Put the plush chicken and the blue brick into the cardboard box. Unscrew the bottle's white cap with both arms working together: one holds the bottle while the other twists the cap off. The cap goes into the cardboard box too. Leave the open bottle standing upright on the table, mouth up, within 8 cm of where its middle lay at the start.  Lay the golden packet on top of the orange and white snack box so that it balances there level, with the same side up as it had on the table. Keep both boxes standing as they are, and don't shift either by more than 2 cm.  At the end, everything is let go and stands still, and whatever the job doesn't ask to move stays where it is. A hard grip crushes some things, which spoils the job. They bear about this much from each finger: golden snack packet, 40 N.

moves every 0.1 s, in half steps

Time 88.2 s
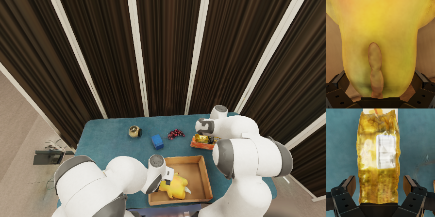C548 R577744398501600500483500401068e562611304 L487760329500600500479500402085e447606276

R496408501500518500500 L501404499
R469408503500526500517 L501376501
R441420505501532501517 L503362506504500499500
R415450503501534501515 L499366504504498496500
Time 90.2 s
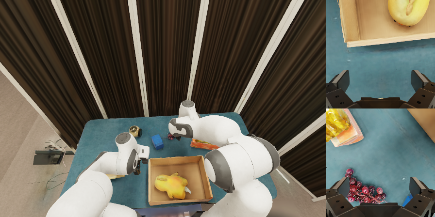C548 R527735399500600500435500424085e553610302 L458732346512599501496502400085e433611243

R415512520500526500500 L415512539499492499500
R409514519500526500500 L411512532499492499500
R407514519499528499500 L405512527499492499500
R398514519499530499500 L394514521500490497500
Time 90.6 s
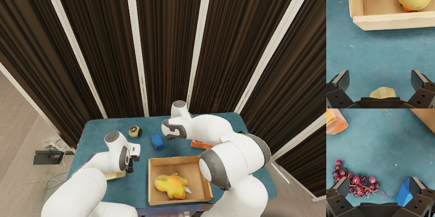C548 R515736400500600501427500431085e549612304 L447733348515599501501501400085e434610246

R414514518499526499500 L408512518501492499500
R412518517499526499500 L405512507501492499500
R411520515499528499500 L402514495499492499500
R402522518499530499500 L393516488499492499500
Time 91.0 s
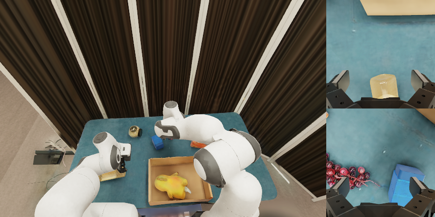C548 R503738401499600501420500440085e545614308 L436734349518598503506502400085e434609247

R417520515499524499500 L407514486499492499500
R412526517496526499500 L407516474499492499500
R411530515496528499500 L405516467497492497500
R404536517497530497500 L398516460497492497500
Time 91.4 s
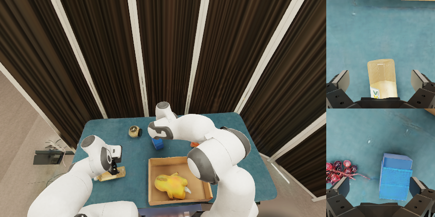C548 R493740402499600501415500447085e541617311 L426735347520598505510503400085e435609246

R417532515499526499500 L414514464496494499500
R439524513499518499500 L411514464496494499500
R463514511499512499500 L408514467494494497500
R480508511499508499500 L400516467494492497500
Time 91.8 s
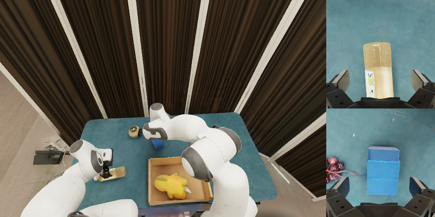C548 R484744402500600501411500454085e536620314 L414736342522597507514503401085e436609246

R487504510499508499500 L408514473494494497500
R489502508499506499500 L411514481493494499500
R487504507499506499500 L419514490493496499500
R489504506 L424514494493496499500
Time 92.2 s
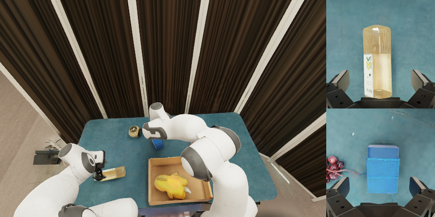C548 R484744403500600501410500456085e536621315 L404737340524597508518504402085e434608249

R492504503 L428514496492496500500
R493504501 L436514496492496500500
L443514494493498499500
L449512494493498499500
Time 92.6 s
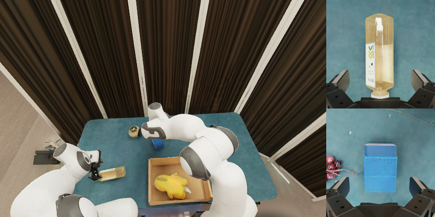C548 R482744404500600500410500457085e535622315 L399738341525597507519502402085e432607254

R503498500 L453512496494498500500
R504496499 L456510496
R504498499 L458510497496498499500
R503498497 L462508496
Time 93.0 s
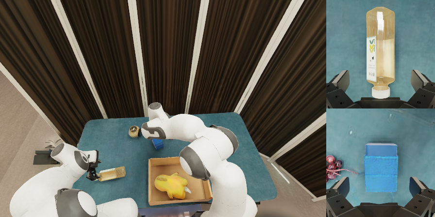C548 R483744404500600500410500457085e535622316 L395739341525597507520502402085e431607257

R501498499 L467508496
R500498497 L475508494
R500498497 L477506494
R500498497 L480506494
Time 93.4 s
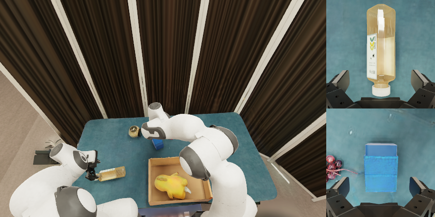C548 R483744404500600500410500457085e535622315 L394739341525597507520502402085e430606258

R503498497 L479506496
R503498497 L482506496
R503498497 L486504494
R503498497 L493502496
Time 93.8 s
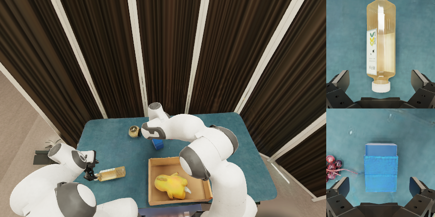C548 R483744404500600500410500457085e535622315 L392740340525597506521500402085e430606260

R503498497
R503498497
R503498497
R503498497
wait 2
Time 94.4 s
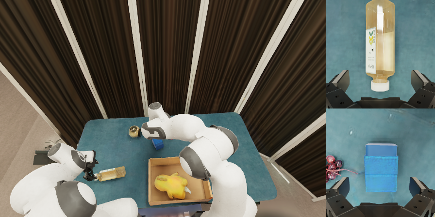C548 R483744404500600500410500457085e535621315 L391740340525597505521500402085e430606261

hold
hold
hold
hold
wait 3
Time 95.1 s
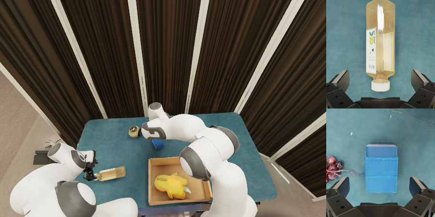C548 R483744403500600500410500457085e535621315 L391740340525597505520500402085e430606261

hold
hold
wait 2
R497520500 L518526501
R497540497 L534550506
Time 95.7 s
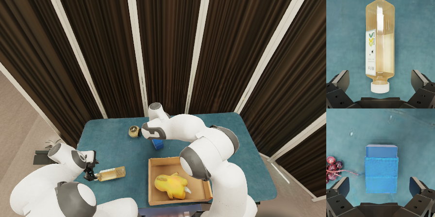C548 R483744403500600500410500456085e535621315 L393740340526596506521500402085e430606261

R496560496 L548572511
R493558501 L537568511
R490566504 L531580511
R489566508 L524582513497504506500
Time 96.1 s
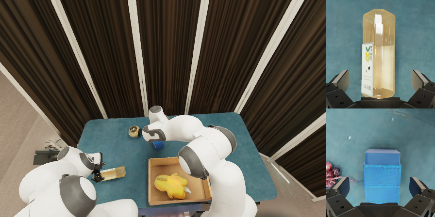C548 R484751402501600500410501456085e534623317 L401748341528596507521501402085e428606267

R487566510 L518586513497504506500
R486556508 L508574509496504507500
R486550508 L499570504496502507500
R486544508 L490562504497502508500
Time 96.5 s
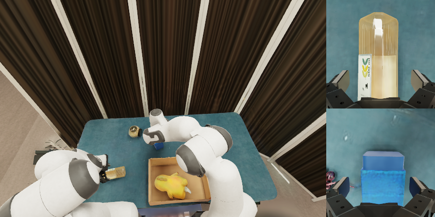C548 R485757402501600500410501456085e532626320 L406757342529595507521500402085e426606279

R484540510 L486554506497502508500
R484538510 L483548506497504508500
R484536510 L480542508497504508500
R484532510 L479538510497504508500
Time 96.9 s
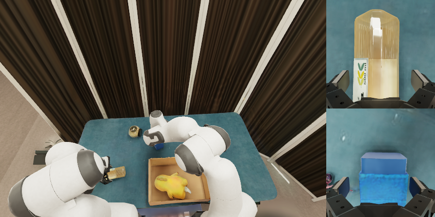C548 R485761402501600500410501456085e531627321 L407762342530595507521500402085e427607287

R484530510 L479536510496502510500
R484530510 L480534508496502510500
R484530510 L482534507497504511500
R484526510 L482530507497504511500
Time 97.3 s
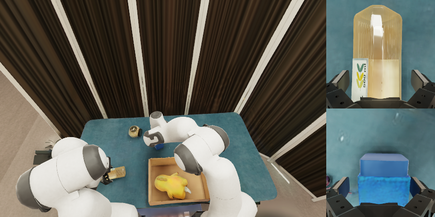C548 R485763402502600500410501456085e531628322 L408765342530595507522501402085e427608292

R483522511 L482524507496504510500
R483518511 L479520507496504510500
R483516511 L479516507497504508500
R483516511 L480514508497504508500
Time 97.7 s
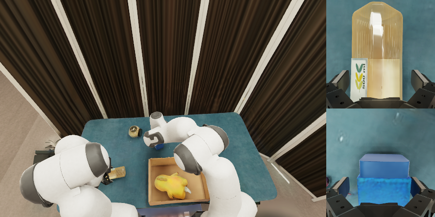C548 R485764401502600500410501456085e531628322 L407766342529595506521500402085e427608295

R483516511 L482512507497504508500
R484514510 L483512506497502508500
R486512508 L489510503497502506500
R491506506 L493506501
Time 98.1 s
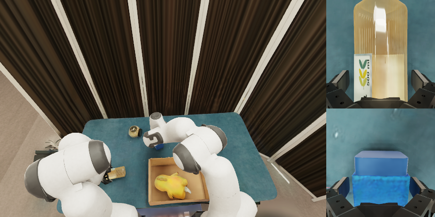C548 R483765402500600500410501456085e530630323 L406768343526596505520500402085e428609298

R494502503 L496502499
hold
L499496499
R501496499 L500496500
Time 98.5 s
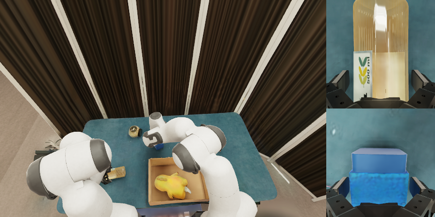C548 R482766403500600501410500456085e529631324 L405768343525597504520499402085e428609299

R503498497 L503496500
R503498497 L504496501
R503498497 L504496501
R503498497 L504496501
R503498497 L503496500
R503498497 L503496500
R503498497 L503496500
R503498497 L503496500
R503498497 L503498497
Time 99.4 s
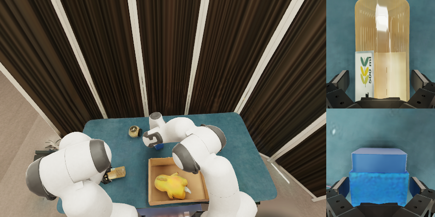C548 R482766403500600501410500456085e529631324 L405768343525597505520500402085e428609299

R503498497 L503498497
R503498497 L503500494
R503498497 L501500496
R503498497
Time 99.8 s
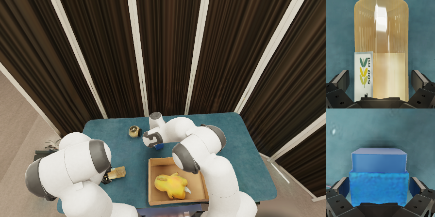C548 R482766403500600501410500456085e529631324 L405768343525597505520500402085e428609298

R503498497
R503498497
R503498497
R503496497500500500460 L500500500500500500460
R501496499500500500460 L500500500500500500460
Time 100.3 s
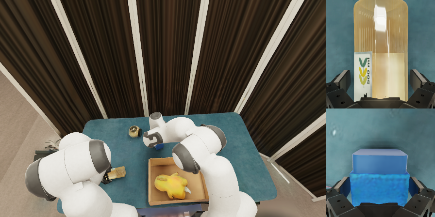C548 R483766403500600500410500457077e529630324 L405768343525597505520500402077e428609298

R501496499500500500460 L500500500500500500460
R500498500500500500460 L500500500500500500460
R500500500500500500460 L500500500500500500460
R499502499499500499460 L500502500500500500460
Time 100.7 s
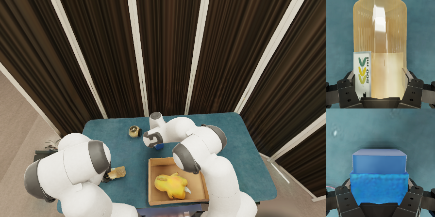C548 R483765403500600501410500457061e530630323 L405767343526597505520500402057e428609297

R500502500499500499460 L500504500500500500460
R499500501500500500460 L500504500500500500460
L500504500500500500460
hold
hold
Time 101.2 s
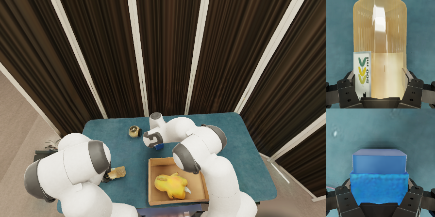C548 R483766403500600500410500457061e530630323 L405767343526597505520500402057e428609297

hold
hold
R499452501 L500454500
R499402501 L500406500
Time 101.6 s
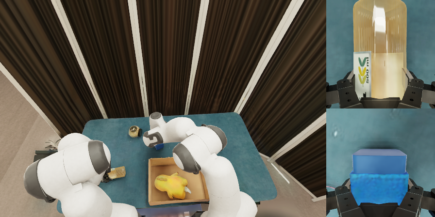C548 R483764403500600500410500457061e530629323 L405767342525597504518499402057e428608296

R499406501 L501406501e484474333
R500426500 L503410506506494497490e488476343
R501462499 L507428507510490496490
R504492496 L511452503510492496490
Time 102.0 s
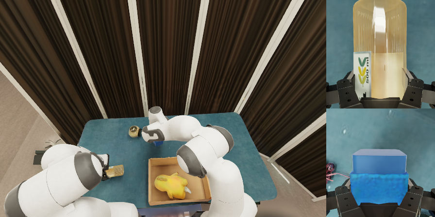C548 R482752404499600501410500457061e533624318 L404759343525597503518498402057e426606283

R506508494 L511470500506494497490
R506508494 L508478500503494497490
R504506499 L506480503
L503482506
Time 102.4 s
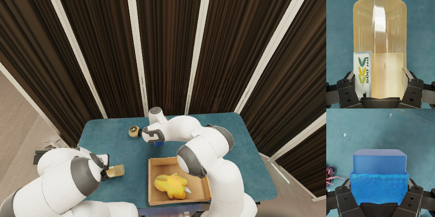C548 R483753402500600500410500457061e533624318 L405757342525597504519499402057e426606279

L500484506
R499500504 L500490503
R499500504 L500496500
R499500504
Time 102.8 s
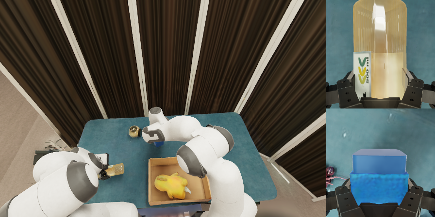C548 R483753402500600500410500457061e533624318 L405755343526596506521500402057e426605276

R499500504 L500504497
R499500504 L499504499
R499500504 L497504500
R499500504 L497504500
L497504500
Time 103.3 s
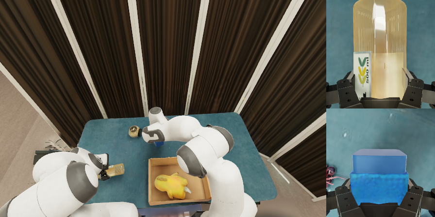C548 R483753402500600500410500457061e533624318 L406755343526596506521500402057e426605276

L497502500
L497502500
L497502500
L497502500
L497502500
L497502503
L497502503
L497502503
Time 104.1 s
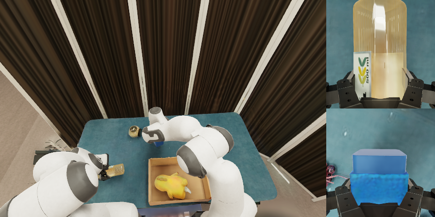C548 R483753403500600501410500456061e533624318 L405756342526596505521500402057e426606276

L497500503
L499500504
hold
hold
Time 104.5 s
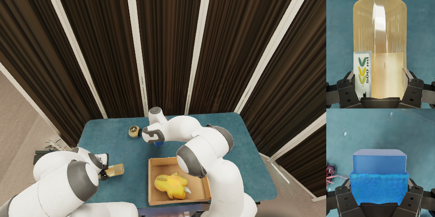C548 R483753403500600501410500456061e533624318 L405756343526596505520500402057e426605276

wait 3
R518466479500508500490 L501466501497486500490
R538430459500512500490 L501434501492470500490
R558398437500518500490 L501400501489456497490
R574374413497520500490 L503376503492448497490
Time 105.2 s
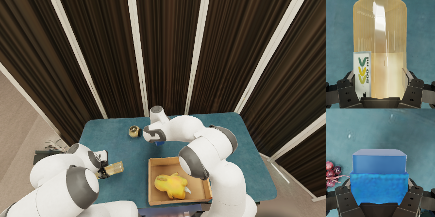C548 R485747402500600502408500461061e535621315 L405750343525597502533493406057e428605270

R564396417496514499490 L503398500497460497490
R565412410496514499490 L504430496493444499490
R565432407496514499490 L509464492486426497490
R570444403496514499490 L510486487477410494490
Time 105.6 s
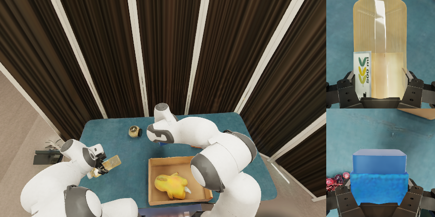C548 R493735394499600502405500468061e543613303 L404739344525597505559489420057e433606259

R577454398496514499490 L511496489475400494490
R581460394496514499490 L511498492475394491490
R584466391497516500490 L511498494476394493490
R587474389497516500490 L509498494475394491490
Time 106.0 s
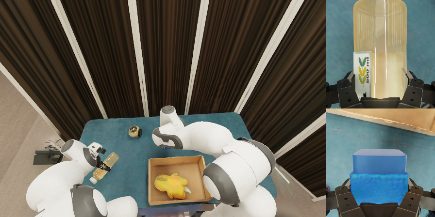C548 R502731384500600501403500474061e551608294 L404739344524597505590479461057e436606260

R587480389497514500490 L509498494473392493490
R587486391497514500490 L509498494473392493490
R588488393500514500490 L507498496473392493490
R588490396500514500490 L507498496475392491490
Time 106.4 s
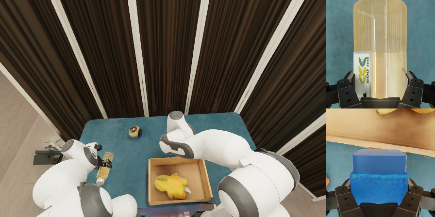C548 R512730372501600499402500481061e558605283 L404739344524597505596476515057e439606261

R587490397501514501490 L504498496475392491490
R584490397501516501490 L504498496475392491490
R584492397501516501490 L504498496473392493490
R584492397503516500490e547516357 L506498497473392493490
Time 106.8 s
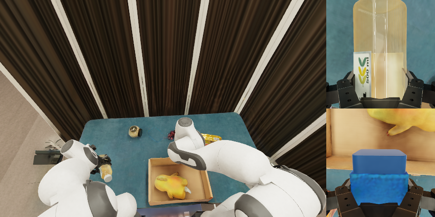C548 R522729362500600499401500488061e565605271 L404739343524597505573479564057e442606263

R581512403503514500490e530518371 L506498497472386491490
R577532407503512500490 L506498497472382491490
R561542417501510501490 L504498499473394493490
R540562441503508503490 L503498497473396493490
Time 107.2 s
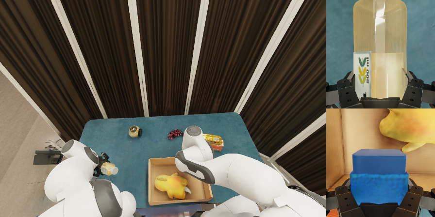C548 R532733352501600500400501493061e568606261 L405739343524597504528489595057e445606265

R524578462e467496513 L504498499475396491490
R513592476e452490554 L503496500475394491490
R516604487 L501496501475392491490
R520610497 L501494501473392493490
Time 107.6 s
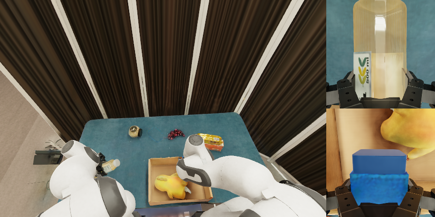C548 R533744349500600503400500496061e564605266 L405740342524597504476502597057e447606266

R524614501494498500490 L501494501473392493490e531504514
R521600501494498500490 L503494511492418483490e514502509
R517584497494496500490 L503496517513444473490
R511564497494496500490 L503498523530464468490
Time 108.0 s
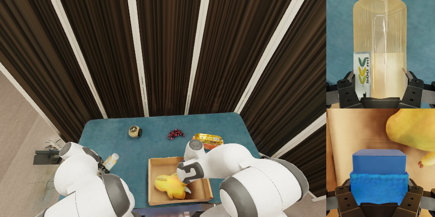C548 R535758349500600501400500496061e558605282 L405740344529595511441509580057e448606268

R507548499 L500502523537474466490
R506536500 L501506521541480465490
R506528500 L504506521543484466490
R507522499 L507506524543484466490
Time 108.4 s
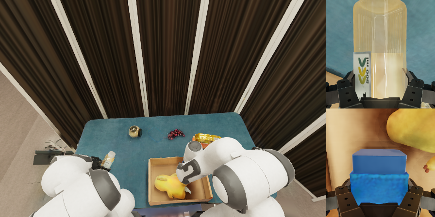C548 R535762350500600501400500496061e556607290 L405740347542585533433504574057e442605270

R508516497 L508506525543484466490
R508512497 L508504528544484465490
R508508497 L506504531545484466490
R508506497 L501504533545484466490
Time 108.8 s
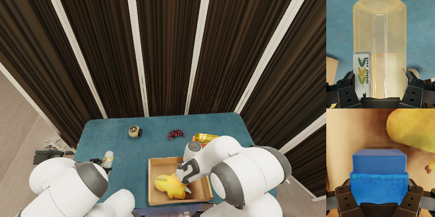C548 R535764350500600500400500496061e555607292 L406741350551568553427502568057e434605274

R508504497 L497504534545484466490
R510504496 L496504533545484466490
R507504496 L491506531545482466490
R504502496 L489510525545482466490
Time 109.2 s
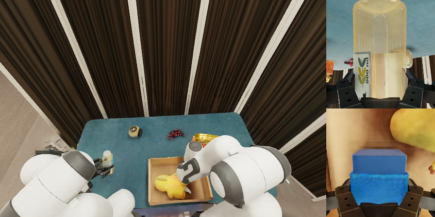C548 R536764350500600500400500495061e555607292 L408741355556546569422500563057e422607283

R501502496 L486512523545480466490
R499500496 L487522516533484476490
R499500496 L487530510523488486490
L490530507513494493490
